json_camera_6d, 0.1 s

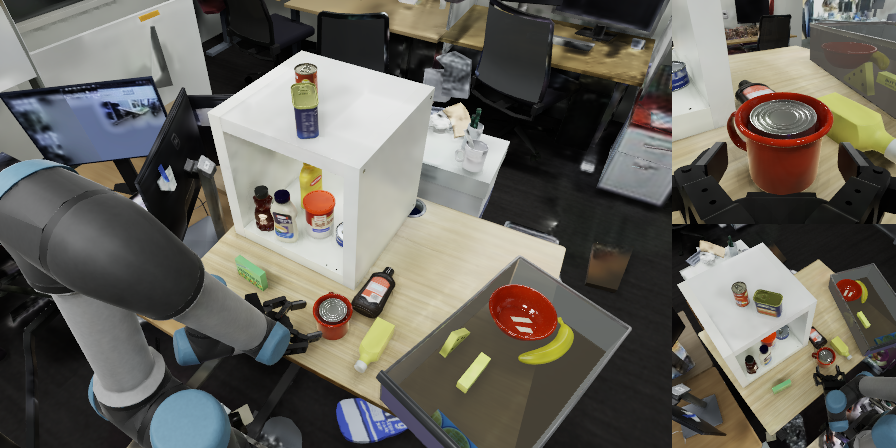R -59 224 1048, 87 -9 49, 43 64 -64, 85. Camera 975, 0 -70 -71
{"arm": {"position": [-0.059, 0.224, 1.048], "rotation": [0.252, -0.763, -0.595, 0.428, 0.640, -0.639], "gripper": 0.085}}

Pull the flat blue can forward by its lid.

{"arm": {"position": [-0.076, 0.200, 1.039], "rotation": [0.251, -0.761, -0.598, 0.428, 0.642, -0.636], "gripper": 0.085}}
